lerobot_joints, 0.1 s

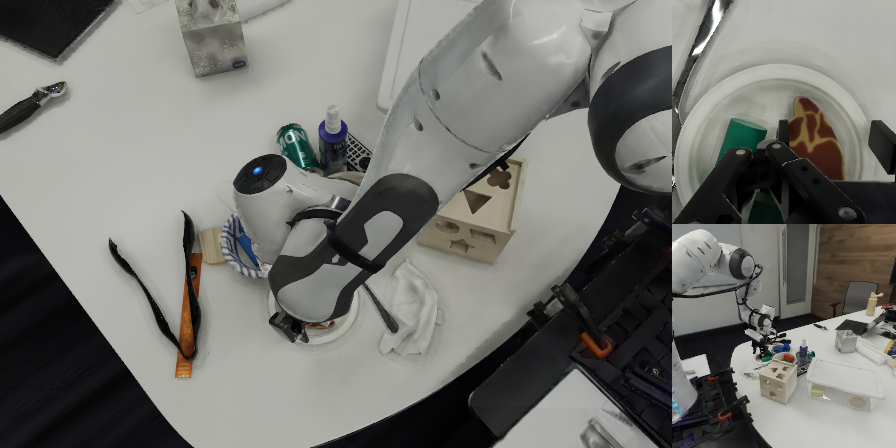R joints 23 59 12 -98 -1 142 13, 447 357 30, -30 2 -96, -29 95 11, 62. Camera 219 508 918, 34 -30 -89, -65 -76 0
{"j1.pos": 23.3, "j2.pos": 58.7, "j3.pos": 11.9, "j4.pos": -98.3, "j5.pos": -0.9, "j6.pos": 142.4, "j7.pos": 12.9, "grip.pos": 71}

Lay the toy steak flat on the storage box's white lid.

{"j1.pos": 23.0, "j2.pos": 58.2, "j3.pos": 11.2, "j4.pos": -99.5, "j5.pos": -1.7, "j6.pos": 143.6, "j7.pos": 12.1, "grip.pos": 71}
